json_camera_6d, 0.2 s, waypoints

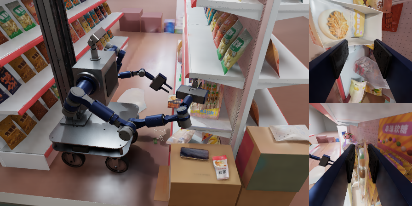R 253 -108 1324, 41 -47 78, 91 23 -34, 19. L 138 -121 2123, 81 53 24, 57 -64 -51, 40. Head 0 48. Camera 1288, 0 -83 -56
{"right": {"position": [0.253, -0.108, 1.324], "rotation": [0.022, -0.852, -0.524, 0.913, 0.231, -0.337], "gripper": 0.019}, "left": {"position": [0.138, -0.121, 2.123], "rotation": [0.122, -0.550, 0.827, 0.571, -0.643, -0.511], "gripper": 0.040}, "head": [0.000, 0.838]}

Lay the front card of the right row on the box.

{"right": {"position": [0.253, -0.108, 1.324], "rotation": [0.022, -0.851, -0.524, 0.913, 0.231, -0.337], "gripper": 0.011}, "left": {"position": [0.136, -0.120, 2.126], "rotation": [0.125, -0.549, 0.827, 0.571, -0.642, -0.512], "gripper": 0.040}, "head": [0.000, 0.840]}
